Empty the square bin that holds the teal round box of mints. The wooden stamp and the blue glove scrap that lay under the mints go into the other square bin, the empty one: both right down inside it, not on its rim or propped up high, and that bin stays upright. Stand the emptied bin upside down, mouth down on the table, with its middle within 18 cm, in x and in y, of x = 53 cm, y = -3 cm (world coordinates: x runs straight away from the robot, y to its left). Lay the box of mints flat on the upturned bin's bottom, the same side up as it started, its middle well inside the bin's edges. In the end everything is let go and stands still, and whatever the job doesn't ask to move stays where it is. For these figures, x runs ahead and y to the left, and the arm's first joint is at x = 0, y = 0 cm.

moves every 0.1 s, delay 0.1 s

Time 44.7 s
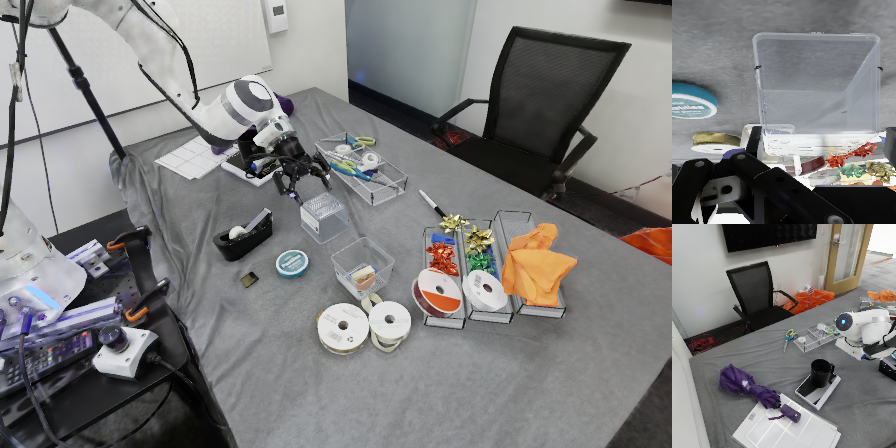C542 R479636423546566441580497559087e372511421

R481467470520529503500
R481476458525535503500
R480486450528538504500
R479493449530539504500
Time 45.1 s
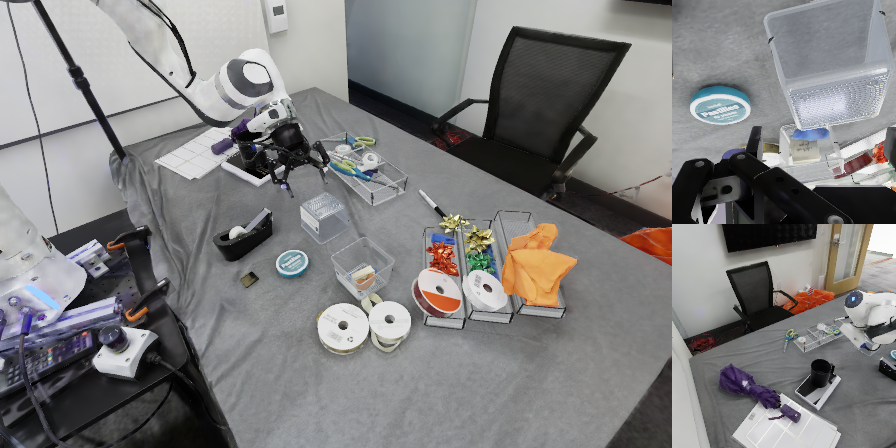C542 R475628414527580446595487529087e373500411

R479498453531539503500
R478499456532539503500
R477501459532538502500
R478502461532537502500
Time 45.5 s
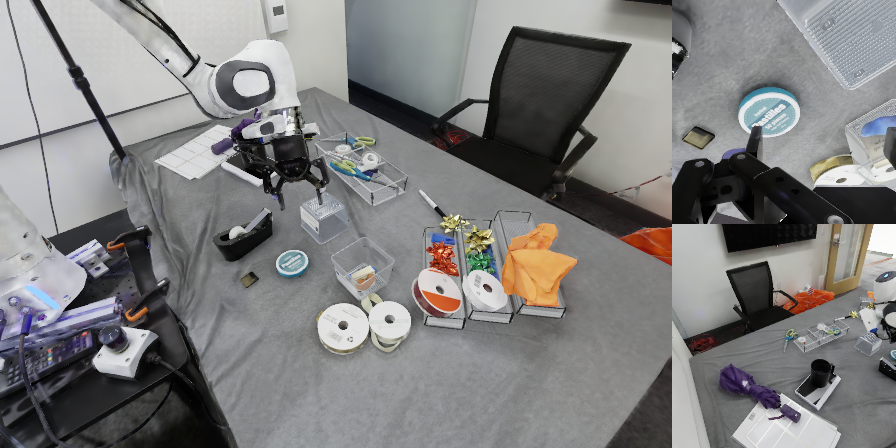C542 R471628399508594466598486485087e377492397

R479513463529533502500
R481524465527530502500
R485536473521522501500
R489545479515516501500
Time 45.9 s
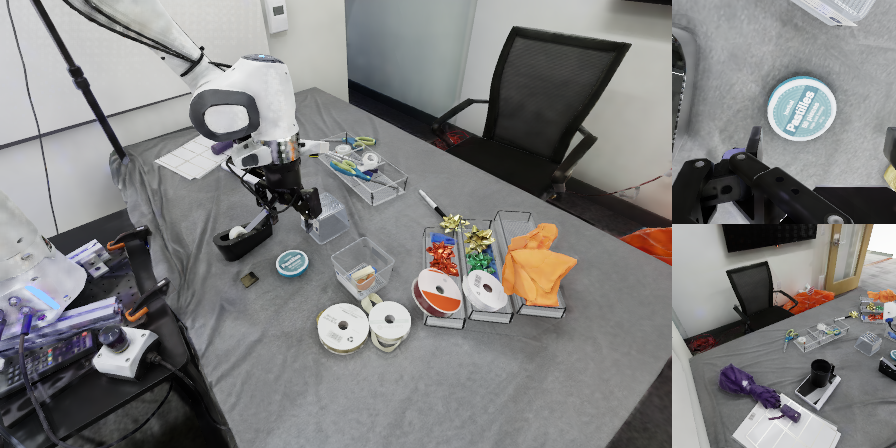C542 R466632389500599489588495454087e380488386

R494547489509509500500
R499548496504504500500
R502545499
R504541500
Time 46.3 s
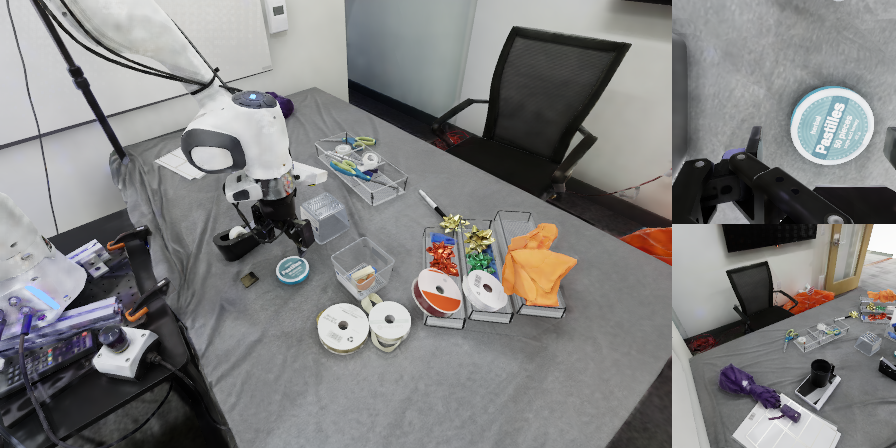C542 R462643385500600500583500444087e386491383

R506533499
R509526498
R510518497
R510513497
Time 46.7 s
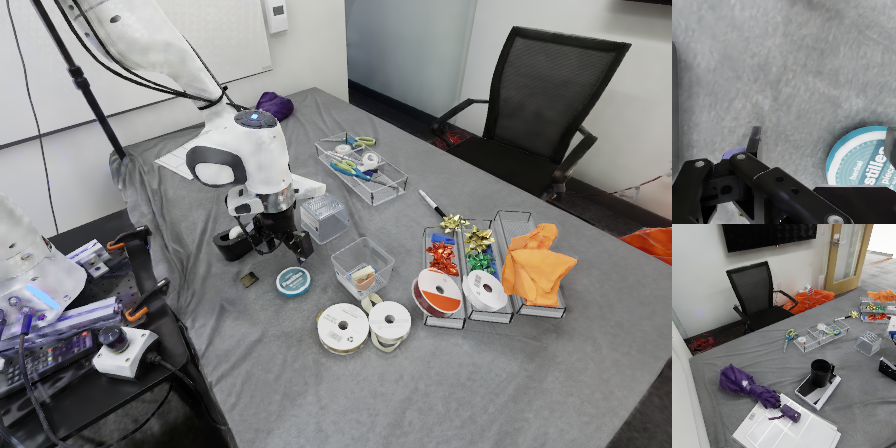C542 R461651385500600499583499444087e390495386

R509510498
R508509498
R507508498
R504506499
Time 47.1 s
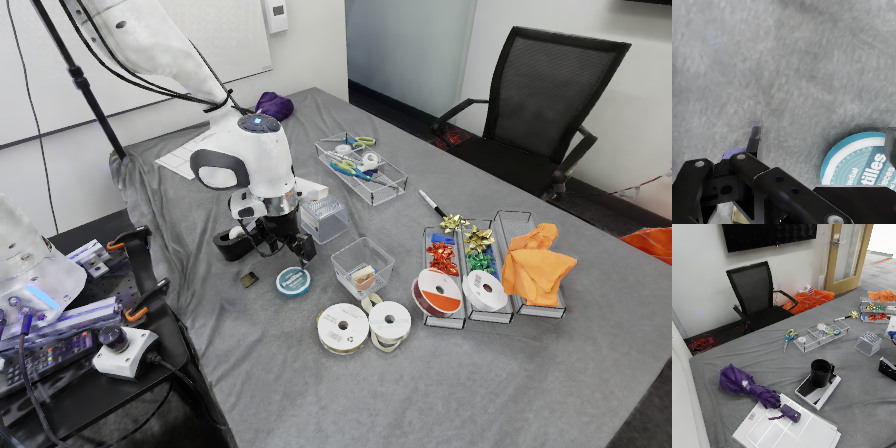C542 R463653385500600500583500444087e392497386

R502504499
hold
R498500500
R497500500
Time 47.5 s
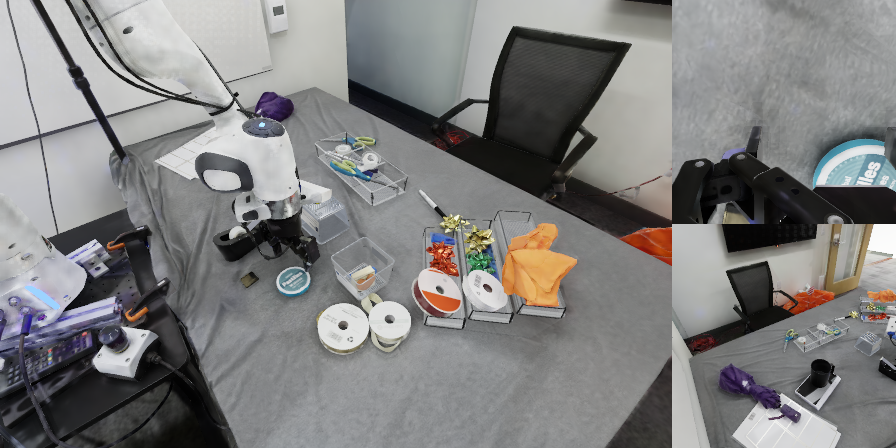C542 R464654385501600500583499444087e393498387

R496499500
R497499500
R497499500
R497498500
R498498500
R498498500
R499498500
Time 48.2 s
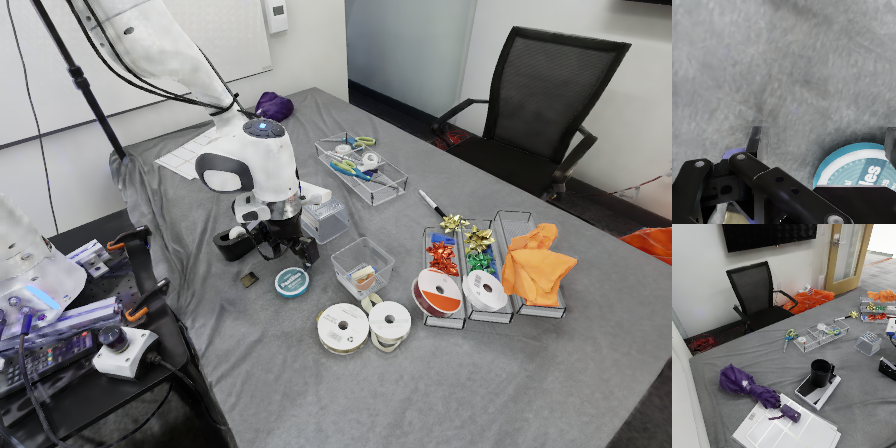C542 R464654385500600500583500444087e393498387

R499498500
R499498500
R499490500
R499482500
R500475493
R500470485
R499475471
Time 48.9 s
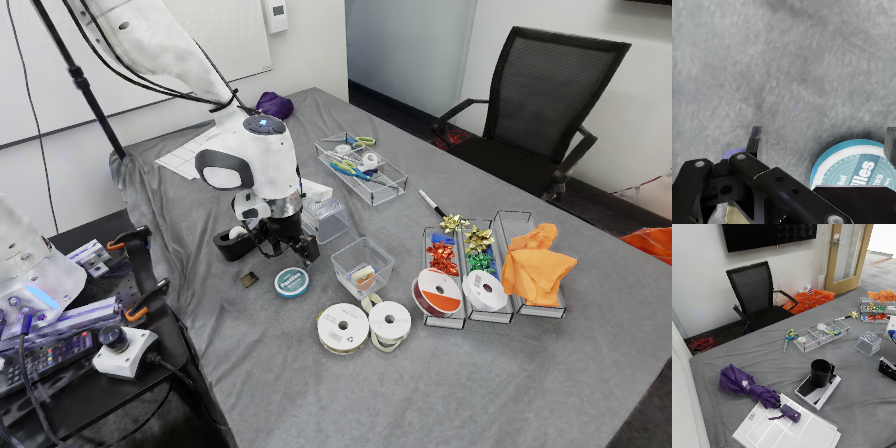C542 R465651384500600501582501443087e392497385

R498483459
R497495461
R497504466
R497511479
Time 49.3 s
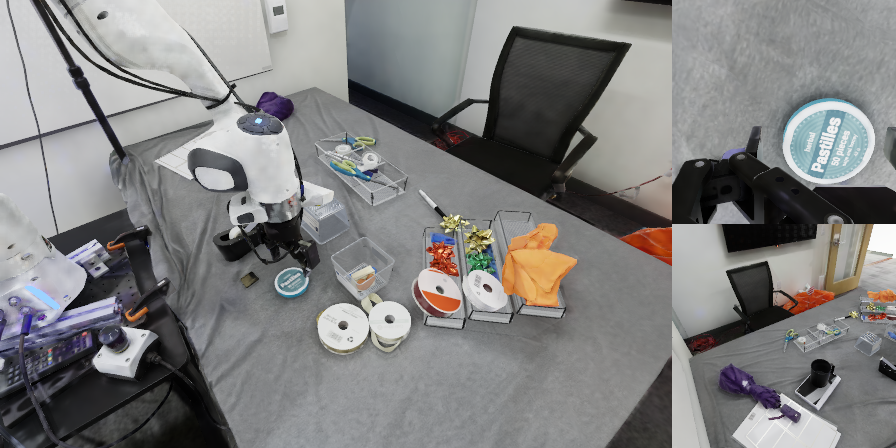C542 R465648374500600501582501443087e391494382

R498516490
R499519498
R501521500
R505517499
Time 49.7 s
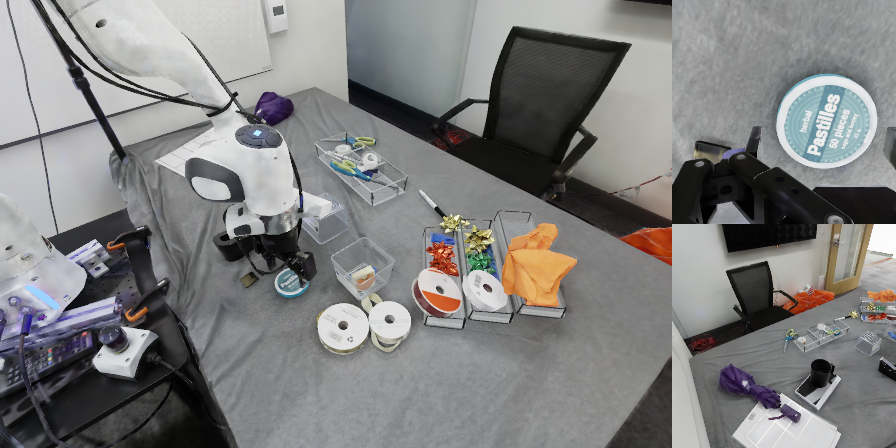C542 R463651371497600501582503444087e393495380

R507512498
R509508498499500497500
R510505498499500497500
R511504499499500497500
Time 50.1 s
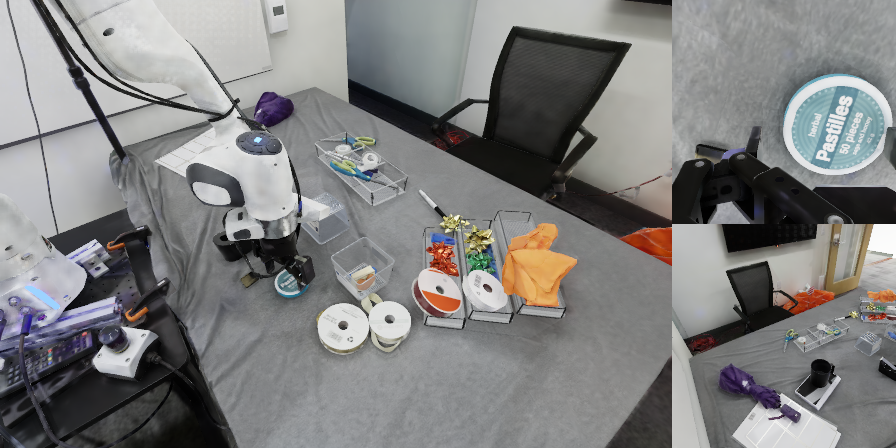C542 R462653371497600501582503444087e394496380

R510505499499499497500
R508505499
R505505499
R503503499
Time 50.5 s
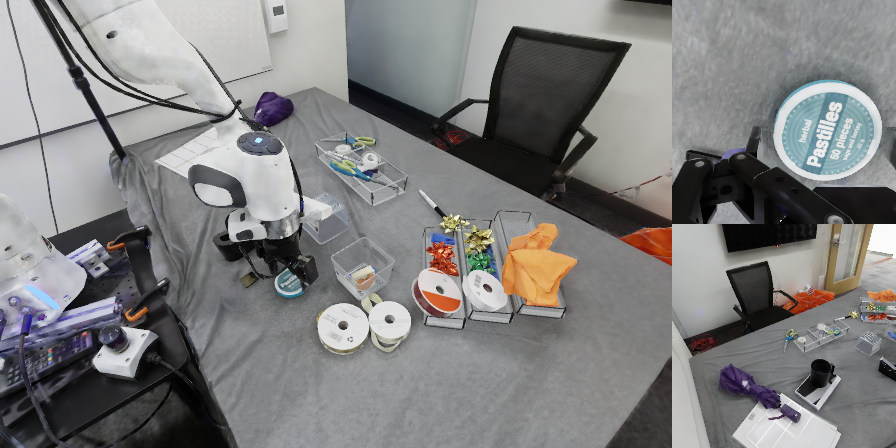C542 R464653371499600500583501444087e395497380

hold
hold
hold
hold
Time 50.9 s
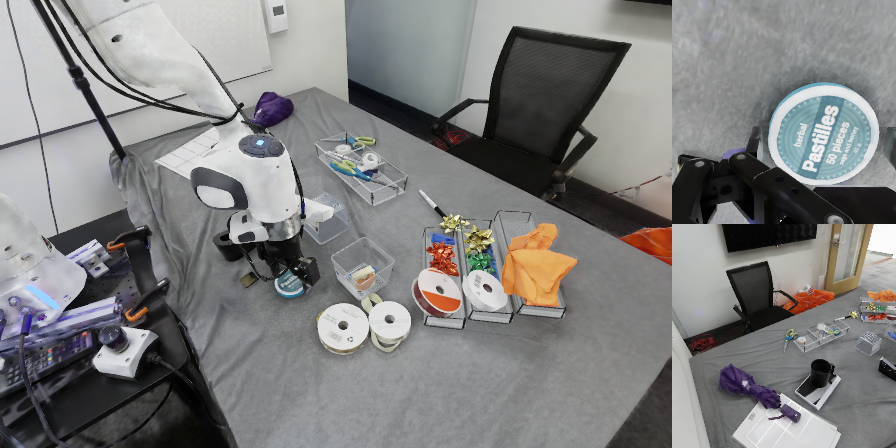C542 R465654370499600500583500444087e396498380

R499499500
R499499500
R499499500
R498499500
R498499501
R498499501
R499501501
R499504501
R499505500
R499507500
R500506499
R500505498
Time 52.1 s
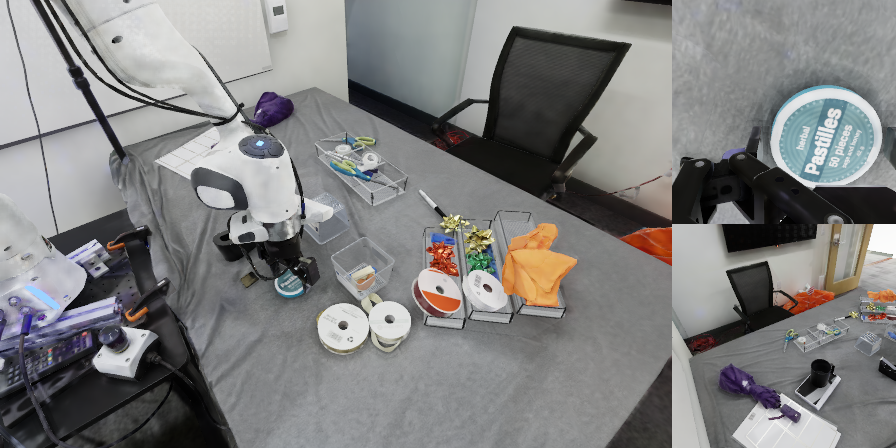C542 R464655371499600501583501444087e396498380

R501504498499500500460
R501503499499500500460
R501503499499500500460
R501503499499500500460
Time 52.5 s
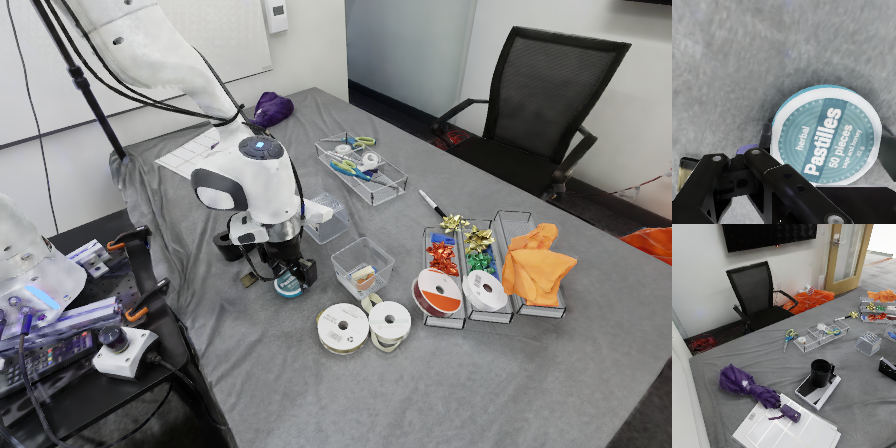C542 R464655371499600501583501444073e396498380

R500500499499500500460
R500500499499500500460
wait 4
R500492499
R500484499
R501462501
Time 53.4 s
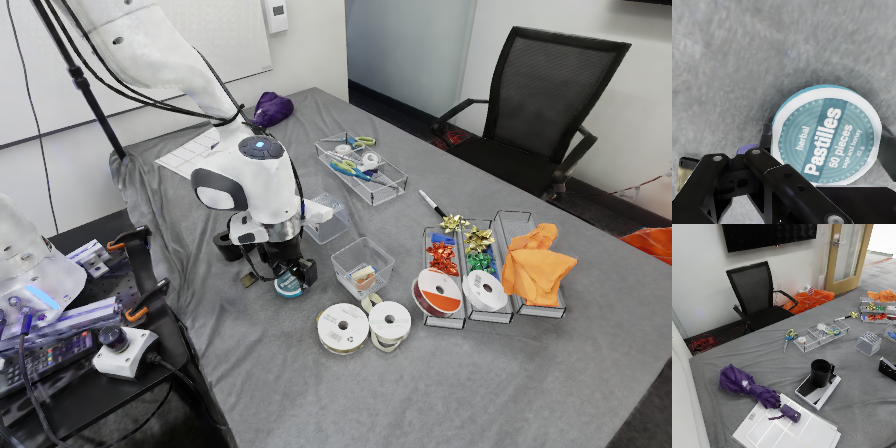C542 R465655370500600500583500444073e395497380

R501440505
R500425516
R498417525
R498431540502501502490
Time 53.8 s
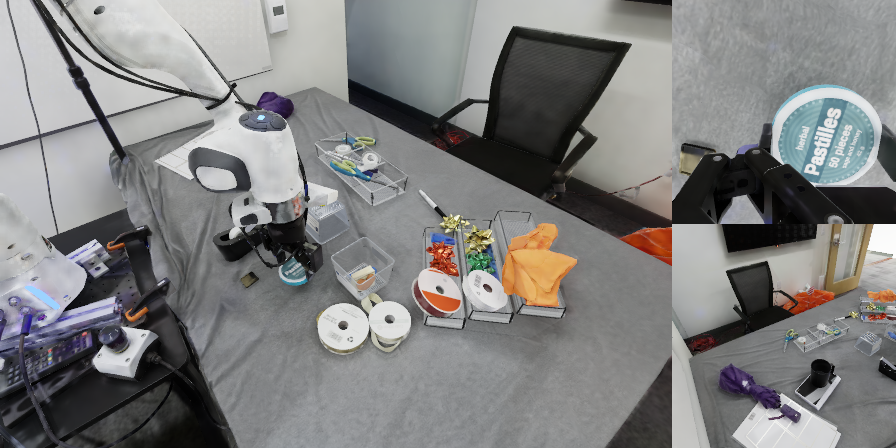C542 R469642372502600498584498445073e389493381

R500448550502502503490
R507469563501502503490
R516483572499501503490
R521492573498501503490
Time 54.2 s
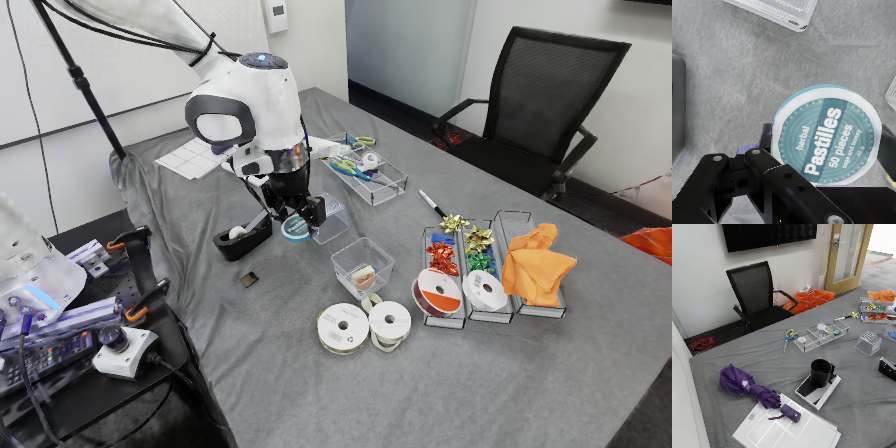C542 R472626391502600503583500445073e380487382

R525498572497501503490
R524506559496502503490
R523512549496502503490
R518519532496502503490
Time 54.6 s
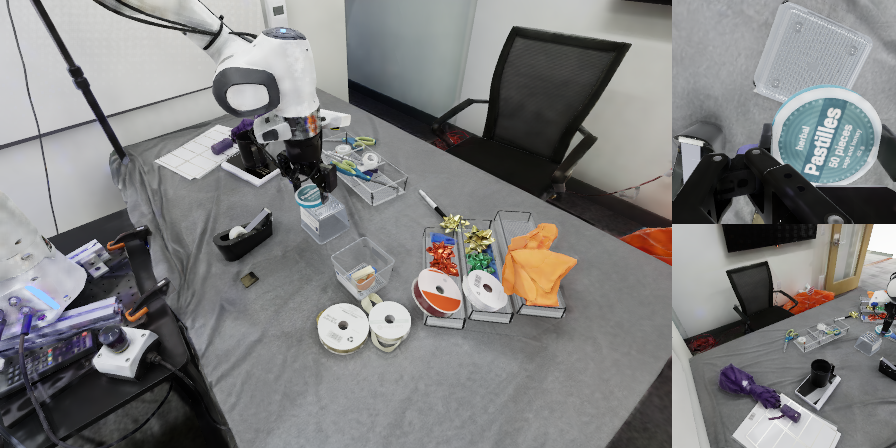C542 R478625411502600503584500445073e382490389

R513524519497502503490
R508523508498502503490
R504520503499502503490
R503514502500502502490
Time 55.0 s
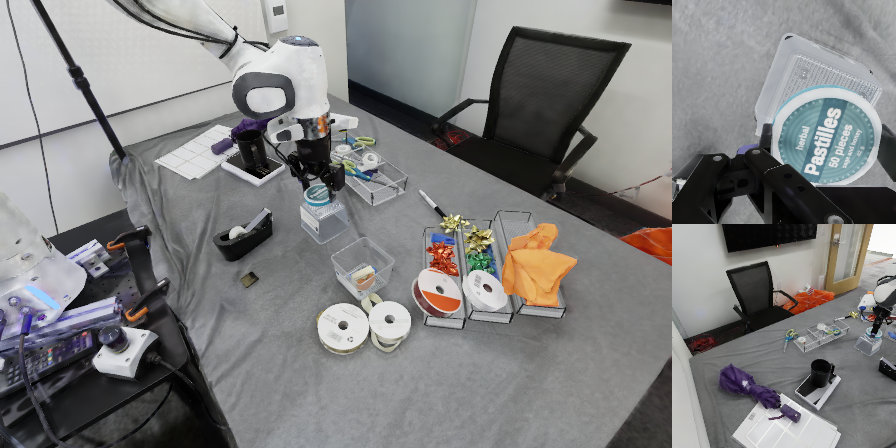C542 R481632417501600499584499446073e386497394

R503511503
R503506503
R503503503
R504501503
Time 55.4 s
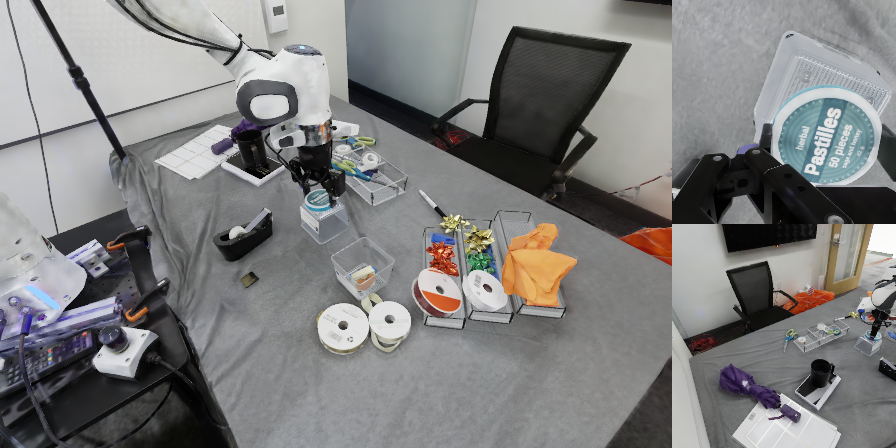C542 R481634417500600499584499445073e388498395

R504501503
R503501503
R502501502
R501501501
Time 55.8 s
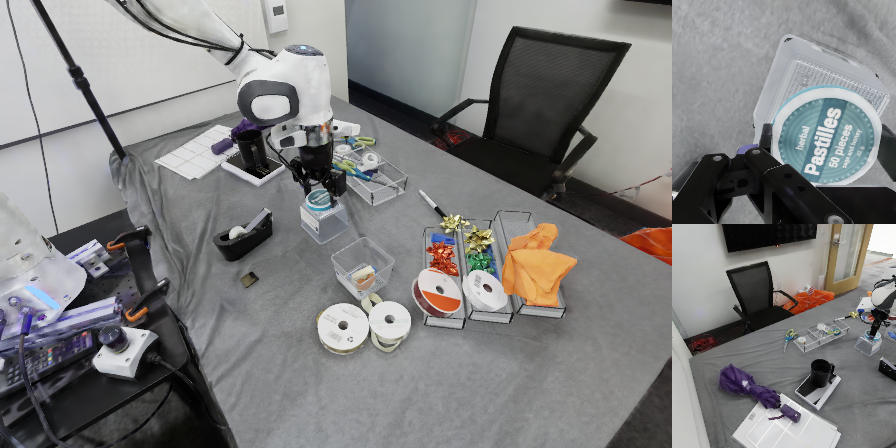C542 R482634417500600500583500445073e388499395

hold
hold
hold
hold
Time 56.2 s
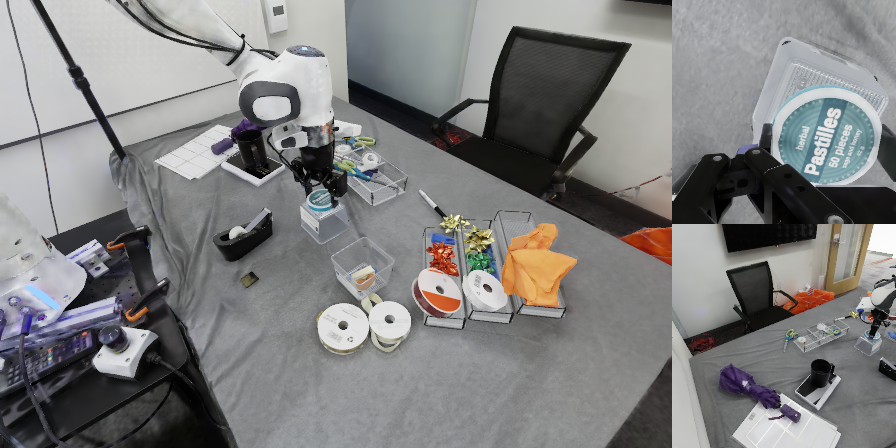C542 R482634417500600500583500444073e389499395

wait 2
R499499500500500501514
R499499500499500501514
R499499500499500501514
R499499500499500501508
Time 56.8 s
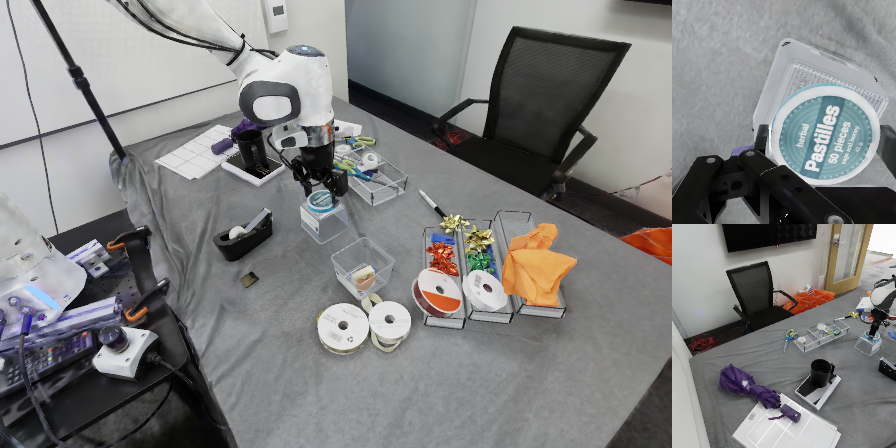C542 R482634418500600500583500444083e389499395

R499493499
R499488499
R499473498
R498460497
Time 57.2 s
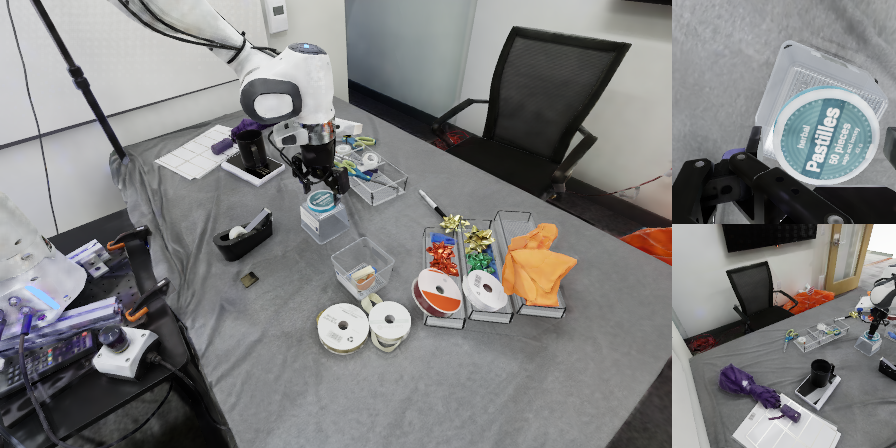C542 R482633418499600501583501444087e388499395

R497453496
R495451495
R494461494
R493472494
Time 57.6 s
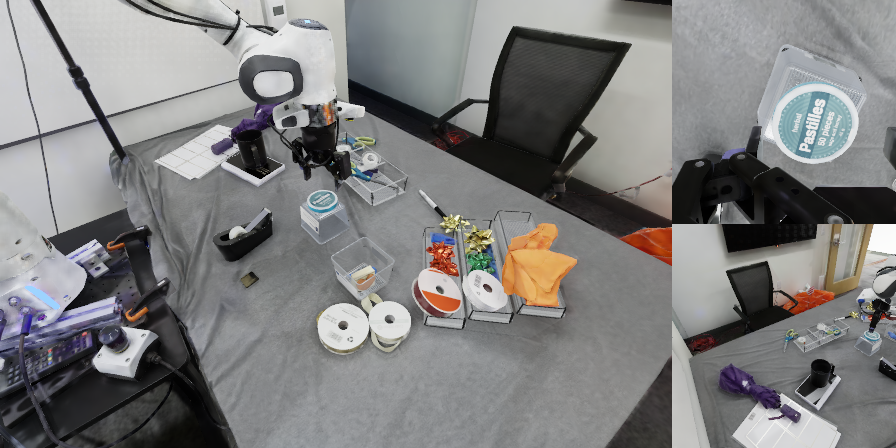C542 R484622419499600502583502444087e386495393

R493484493
R493491493
R493495493
R493496493
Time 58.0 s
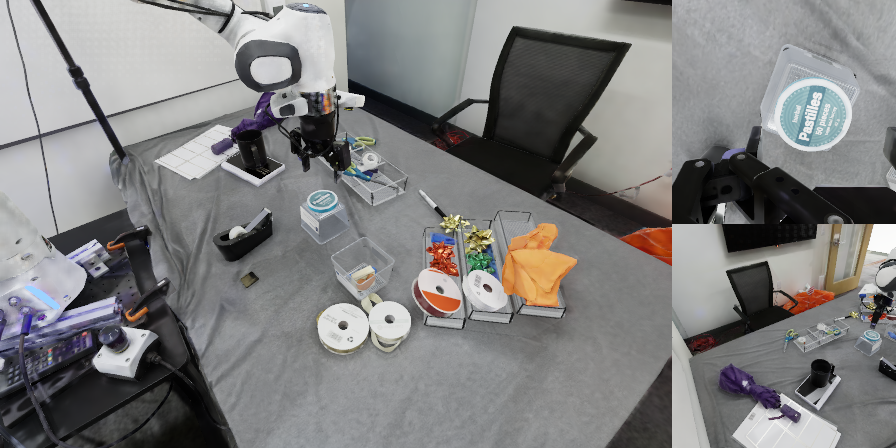C542 R483618419499600502583502444087e384493391

R494495493
R494495493
R494496494
R494496496
R495497497
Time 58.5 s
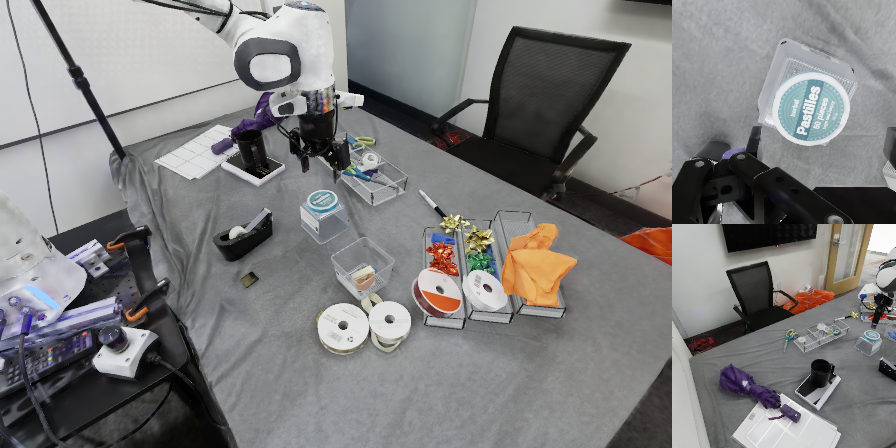C542 R483617418499600499583500444087e383492391

R497498498
hold
hold
hold
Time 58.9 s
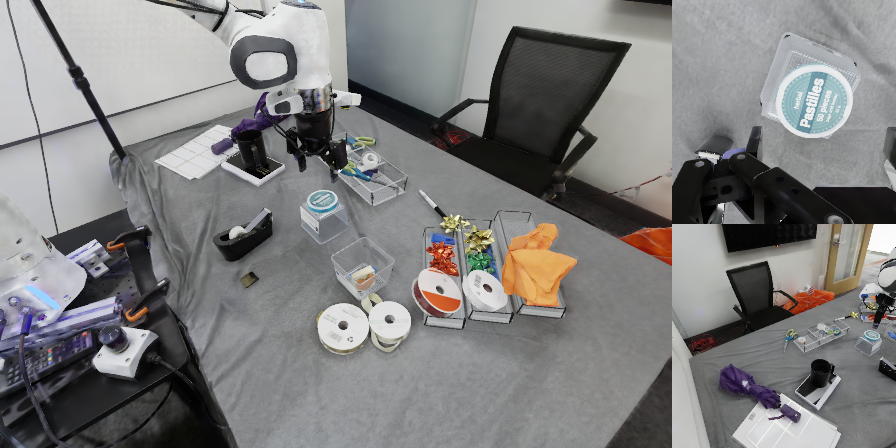C542 R482617417499600499583501444087e382491391

R502501501
R502501501
R502501501
R502501501
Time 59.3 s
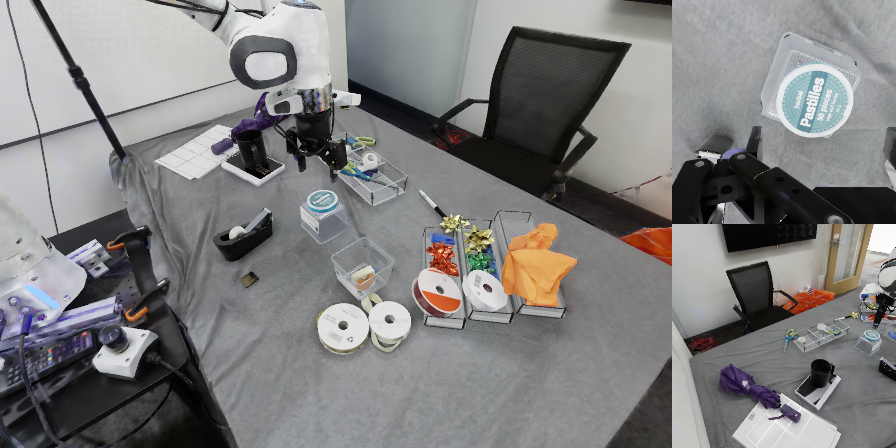C542 R481617417499600499583501444087e382491391

R502501501
R502501501
R502501501
R502501501
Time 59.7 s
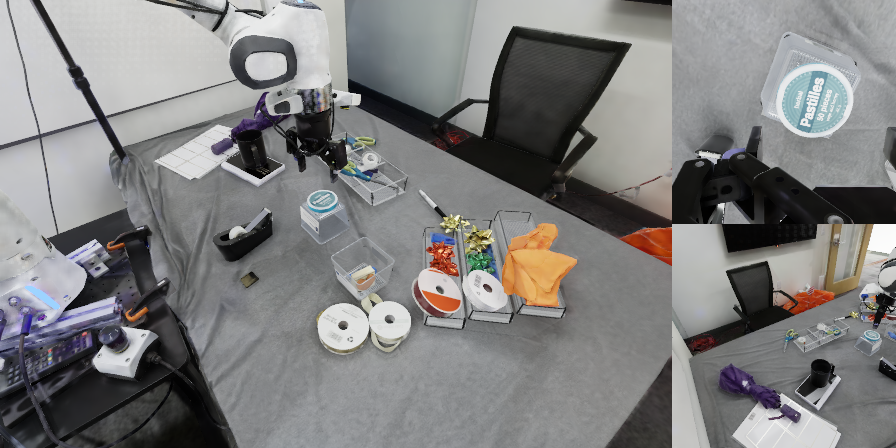C542 R481617417499600499583501444087e382491391

R502501501
R502501501
R502501501
R502501501
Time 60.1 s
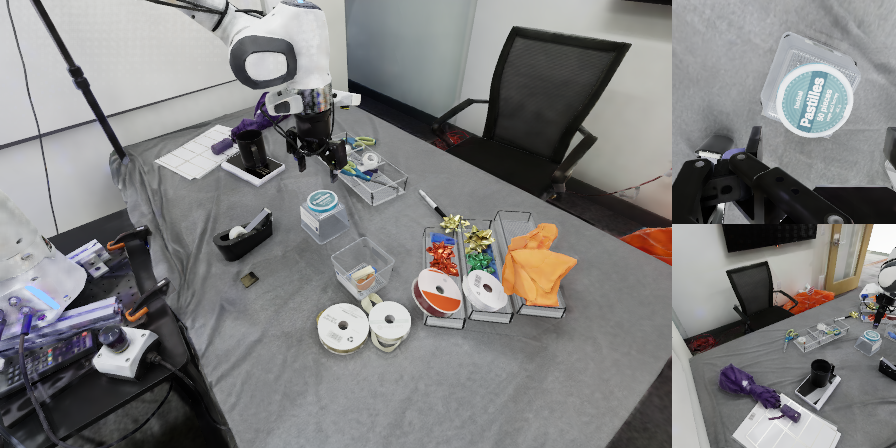C542 R481617417499600499583501444087e382491391

R502501501
R502501501
R502501501
R502501501
R502501501
done
